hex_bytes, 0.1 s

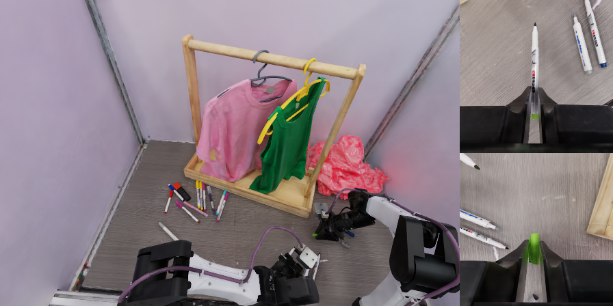R 331 810 357, -73 69 6, 11 3 99, 13. L 173 786 233, 40 63 67, 73 22 -65, 9. Camera 864, 1 73 69, 100 -1 0

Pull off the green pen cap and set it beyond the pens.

78A8507AA74A80B886FFF82F87F84B7FD800771FFF
